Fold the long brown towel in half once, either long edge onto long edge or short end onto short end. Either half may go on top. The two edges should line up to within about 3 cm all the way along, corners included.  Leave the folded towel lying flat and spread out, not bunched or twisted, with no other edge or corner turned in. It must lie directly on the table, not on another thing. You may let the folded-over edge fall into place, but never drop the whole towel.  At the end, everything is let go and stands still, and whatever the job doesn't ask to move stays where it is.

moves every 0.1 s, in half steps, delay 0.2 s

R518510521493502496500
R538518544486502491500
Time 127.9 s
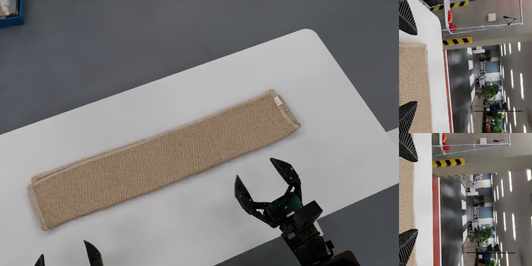C564 R531724345452502587587507548095e595704210 L419735299466510594594506533095e487706168

R547512556487502489500e556506553
R547510556489502490500e567504563
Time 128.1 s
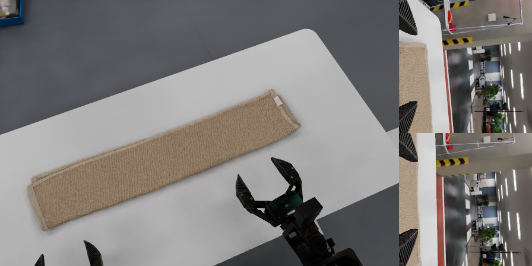C564 R533726347452507587588507547095e597705212 L419735299466510594594506533095e487706168

R543514553487500489500
R542514552487502489500
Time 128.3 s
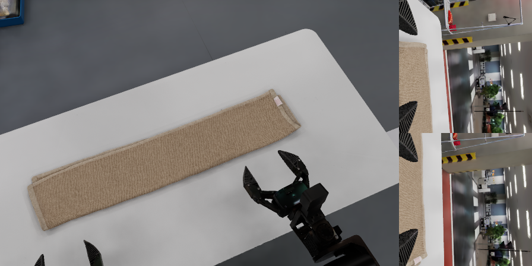C564 R538728353453513587588507546095e601705217 L419735299466510594594506533095e487706168

R545510555489504490500e544498563
R546512558486504491500e548494571
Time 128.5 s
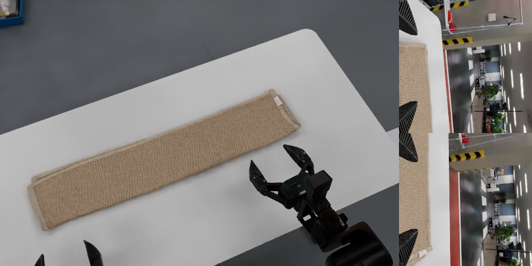C564 R542731358454520587589506546095e606706222 L419735299466510594594506533095e487706168

R545518555485502489500
R545514555487502489500
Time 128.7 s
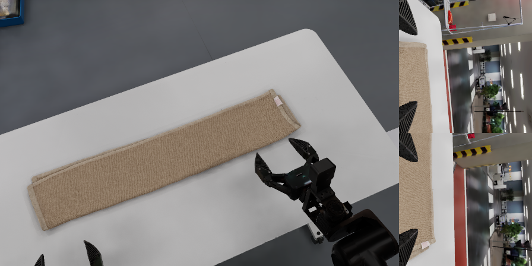C564 R547732363456526586590506544095e610706228 L419735299466510594594506533095e487706168

R548514558487502489500
R548514558487502489500
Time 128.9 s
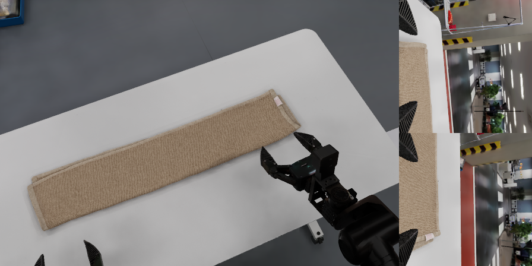C564 R551735368458533584590505543095e613705235 L419735299466510594594506533095e487706168

R546514558487504489500
R546514558486504491500
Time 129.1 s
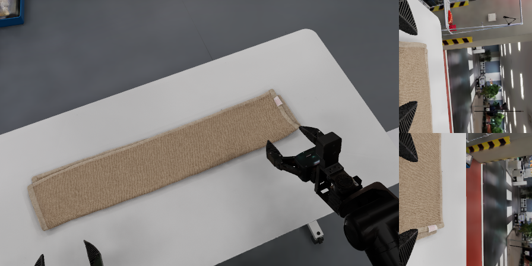C564 R556737373460539583590504542095e614705241 L419735299466510594594506533095e487706168

R542512552488502492500
R528506535493502496500
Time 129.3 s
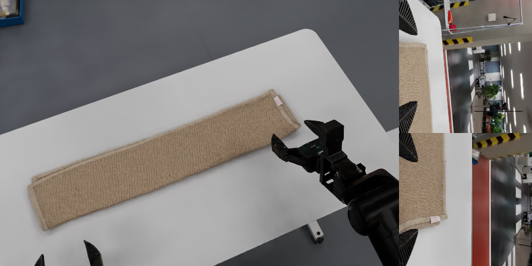C564 R559739377462544581591503542095e614705245 L419735299466510594594506533095e487706168

R520506528493502496500
R521510526491502495500
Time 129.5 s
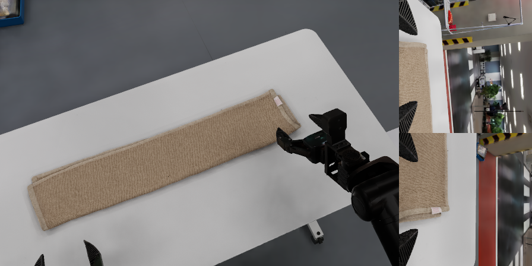C564 R564740383464549579591502540095e615704252 L419735299466510594594506533095e487706168

R520504528493500496500
R516506522495500496500
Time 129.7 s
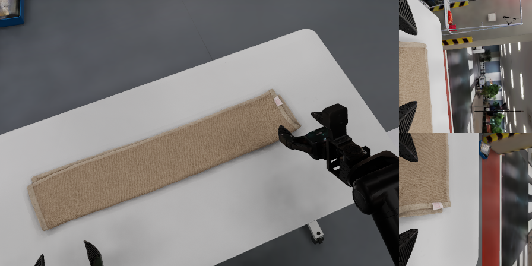C564 R566742385466552578592501540095e615703256 L419735299466510594594506533095e487706168

R513506517
R508504513496500499500
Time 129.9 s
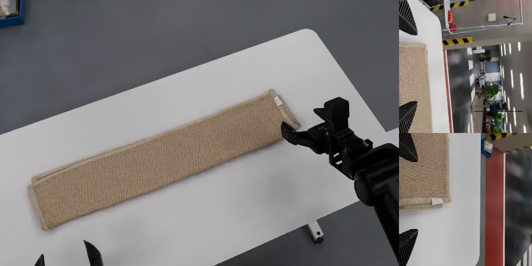C564 R568742387466554577592501540095e615702258 L419735299466510594594506533095e487706168

R509504511495500496500
R508502513
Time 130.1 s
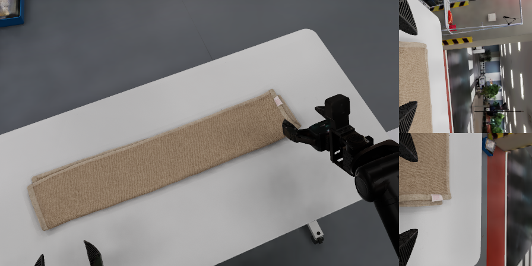C564 R569743389467555577592501539095e615702260 L419735299466510594594506533095e487706168

R509504511496500499500
R509506510
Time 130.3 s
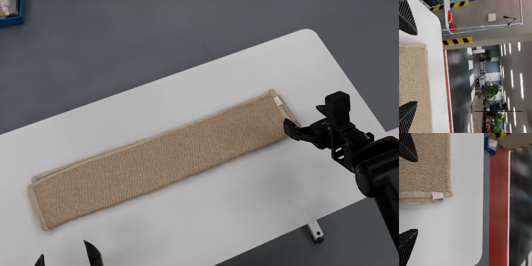C564 R570743390468557575592500539095e615701263 L419735299466510594594506533095e487706168

R504500508
hold
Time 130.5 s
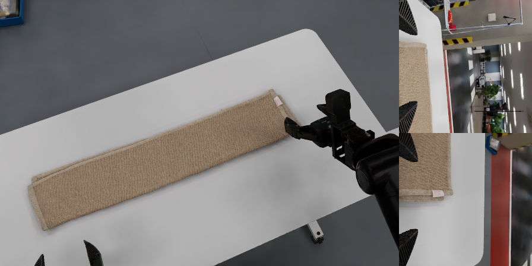C564 R571744391468558575592500539095e615701264 L419735299466510594594506533095e487706168

hold
hold
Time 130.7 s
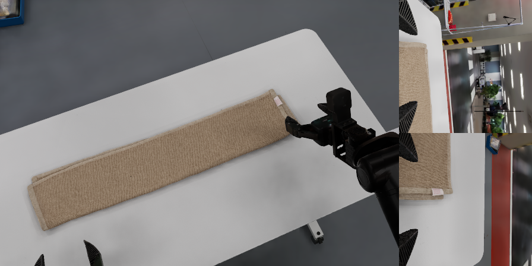C564 R572744392468558575592500539095e615700265 L419735299466510594594506533095e487706168

hold
R488516523501502498482
R478532545501502498482
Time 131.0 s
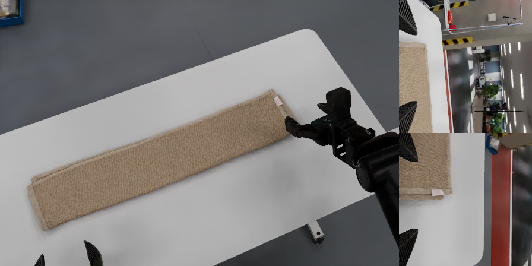C564 R572744392468558575592500539095e615700265 L419735299466510594594506533095e487706168

R473532544499502502484
R476532538499502502475
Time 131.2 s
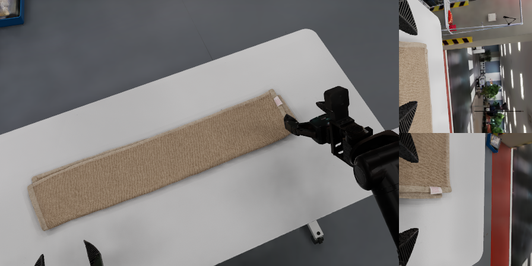C564 R571746395469558575592499538090e614700267 L419735299466510594594506533095e487706168

R480530535500502500482
R481530532498500499487
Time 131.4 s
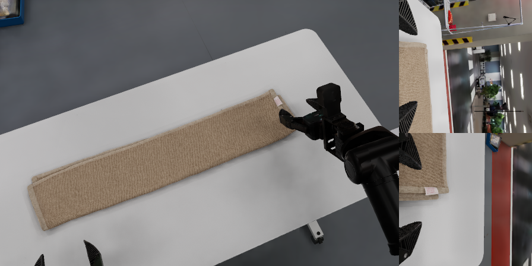C564 R569749399470558575593500538076e610700271 L419735299466510594594506533095e487706168

R485520525500500500494
R490518516500500500484
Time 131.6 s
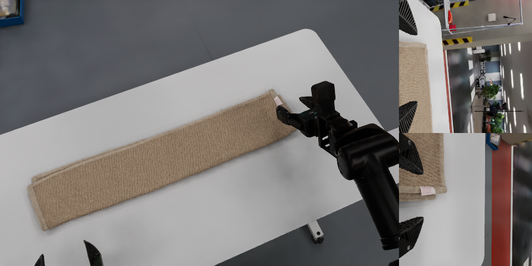C564 R567753403470559575593500537064e607700274 L419735299466510594594506533095e487706168

R492522510499500502485
R495520509499500502488
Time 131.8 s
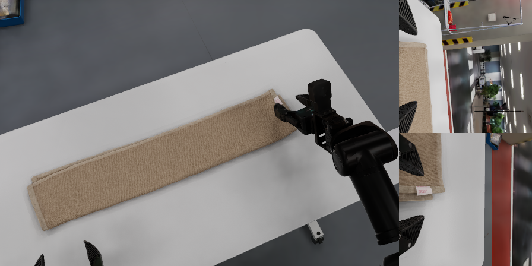C564 R566754405470559575593500537060e605700276 L419735299466510594594506533095e487706168

R496516507500500500495
R494514504
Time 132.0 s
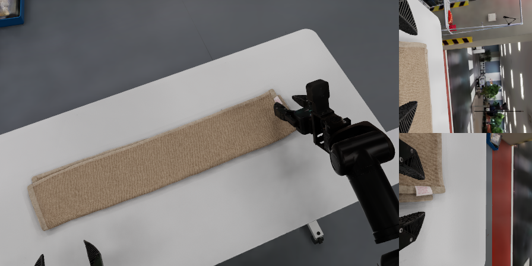C564 R565756406470558575593500537049e604700277 L419735299466510594594506533095e487706168

R494514504
R494514504
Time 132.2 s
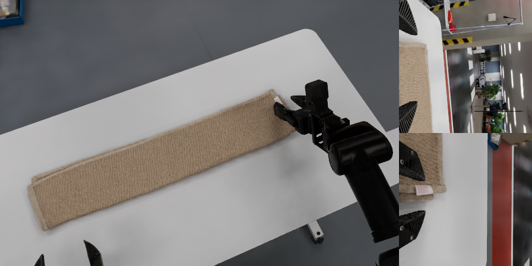C564 R565758407470558575593500537047e603700278 L419735299466510594594506533095e487706168

R496510505
R495506503500500500460
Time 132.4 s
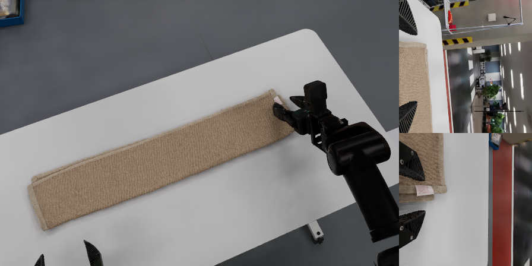C564 R565759407470558575593500537047e603700278 L419735299466510594594506533095e487706168

R497502501500500500460
R496500499500500500462
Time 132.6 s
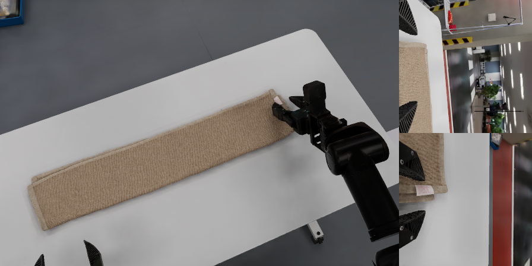C564 R565760408470559575593500537043e602700279 L419735299466510594594506533095e487706168

R498500499500500500481
R498500499500500500491
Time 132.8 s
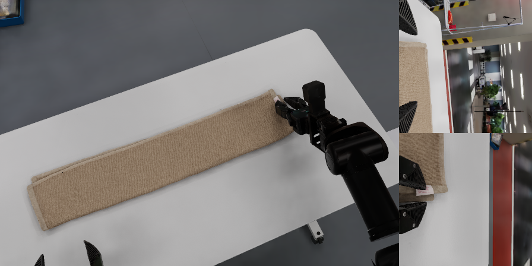C564 R564760408470559575593500537020e602700279 L419735299466510594594506533095e487706168

R498502499500500500491
R500502500500500500491
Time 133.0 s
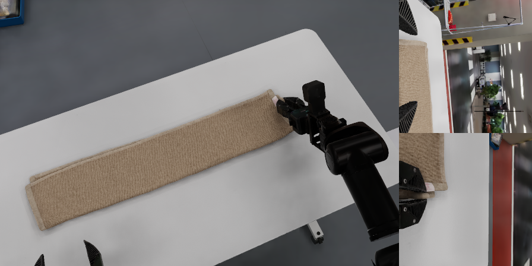C564 R564760408470558575593500537010e602700279 L419735299466510594594506533095e487706168

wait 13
R498452499
R498402499
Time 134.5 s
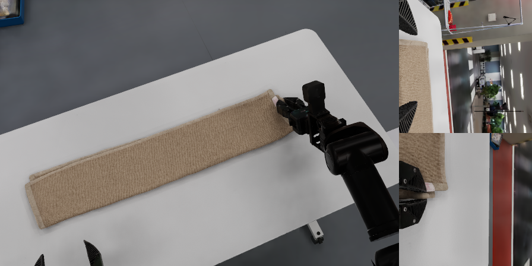C564 R564760408470558575593500537010e602700279 L419735299466510594594506533095e487706168

R508368507
R518368508
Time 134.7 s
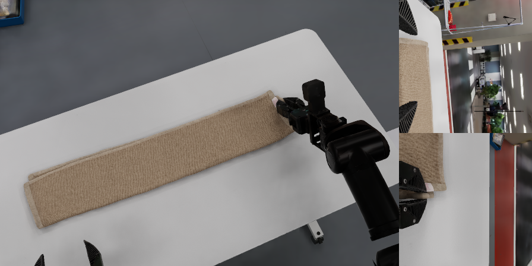C564 R564756407470560574593500537010e603699279 L419735299466510594594506533095e487706168

R528372510
R533370513
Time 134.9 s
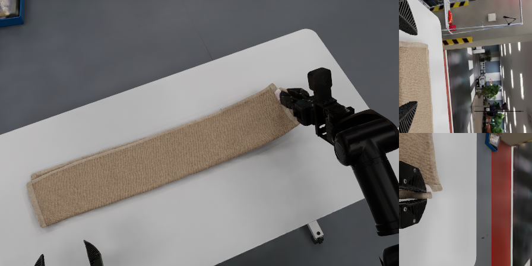C564 R565743407470560574593500537010e606698280 L419735299466510594594506533095e487706168

R539372515
R542372514
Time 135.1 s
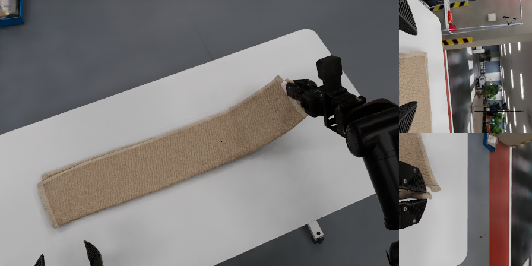C564 R567732407470560574593500538010e609695282 L419735299466510594594506533095e487706168

R544374515
R544376513
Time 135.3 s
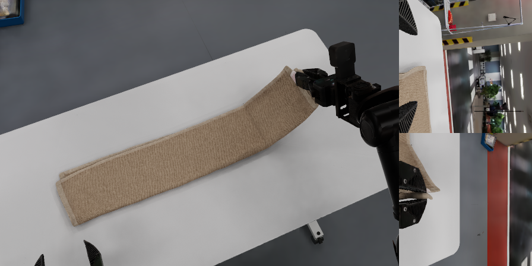C564 R571720408470560574593500537010e611691285 L419735299466510594594506533095e487706168

R542374512
R540372512
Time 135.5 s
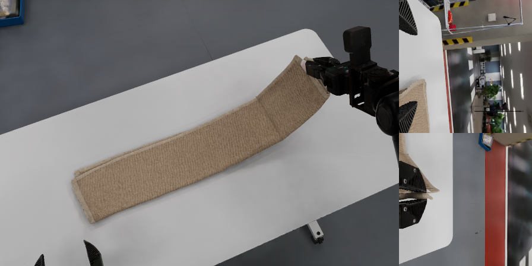C564 R575709409470560574593500537010e613687288 L419735299466510594594506533095e487706168

R533368509
R526370505
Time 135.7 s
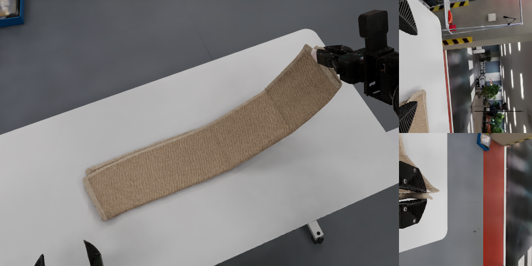C564 R579697410470560574593500538010e615681292 L419735299466510594594506533095e487706168

R501372498
R482376492e525408532
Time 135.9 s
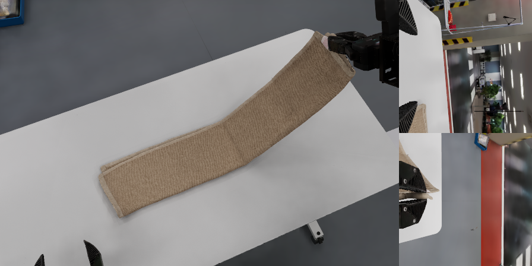C564 R583685410470560575593500537010e617675296 L419735299466510594594506533095e487706168

R461406485
R458436481e509448516
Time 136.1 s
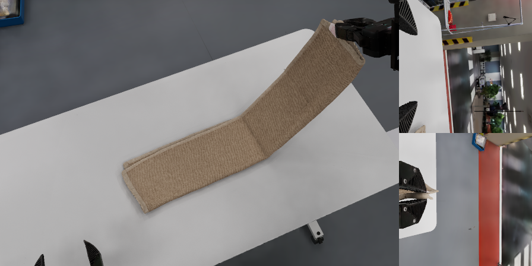C564 R583677410470559575593500537010e617670299 L419735299466510594594506533095e487706168

R444456477
R467474487
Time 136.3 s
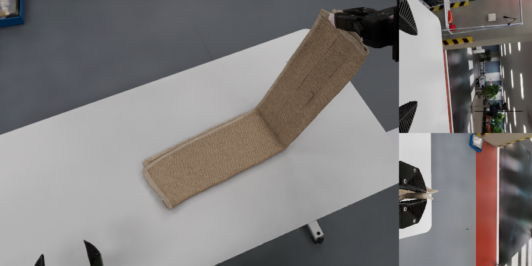C564 R577665407470559575593500537010e619661302 L419735299466510594594506533095e487706168

R455482485
R442488478e484496509
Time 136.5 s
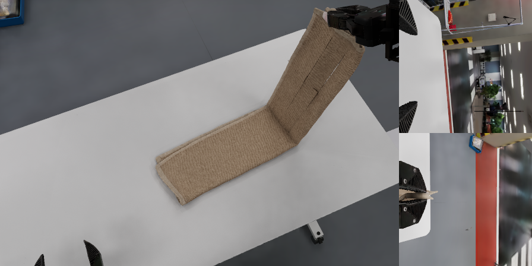C564 R573662405470559575593500537010e618659303 L419735299466510594594506533095e487706168

R429490474e486496510
R435496474501500498492
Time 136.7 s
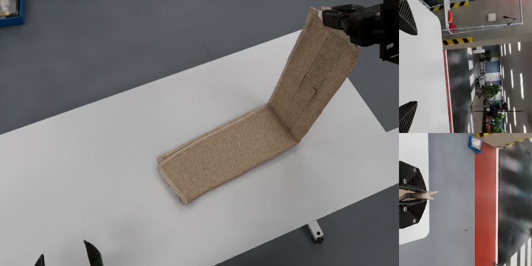C564 R568660404470558576593500537010e616659305 L419735299466510594594506533095e487706168

R431498473
R427502471e499494502
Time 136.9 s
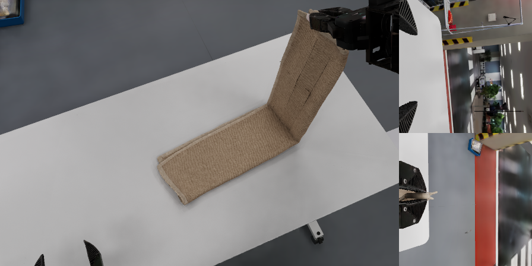C564 R561660401471559576593500536010e615659305 L419735299466510594594506533095e487706168

R429504472501498498492e506488500
R437508473502500494492
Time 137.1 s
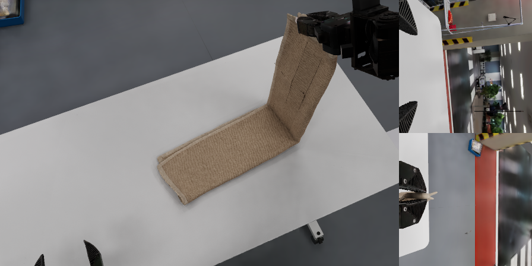C564 R556660399471559576593499536010e613660306 L419735299466510594594506533095e487706168

R432510471
R428510469501496498492
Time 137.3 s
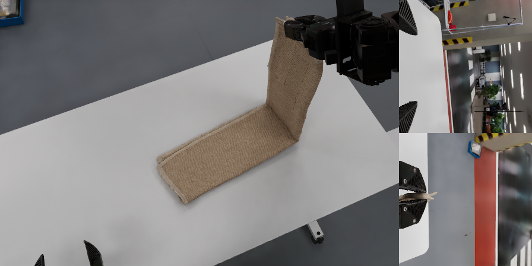C564 R548660396471559576593499536010e613659306 L419735299466510594594506533095e487706168

R429512472e487496508
R431512473501498498492e489494507
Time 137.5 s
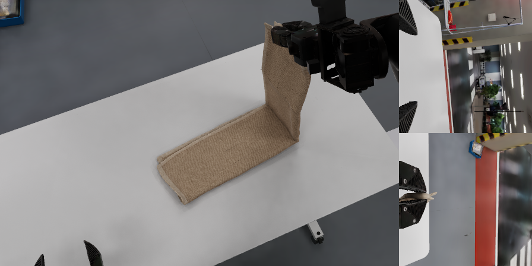C564 R543661394472559576593498536010e611660307 L419735299466510594594506533095e487706168

R436518472
R430522470501498496492
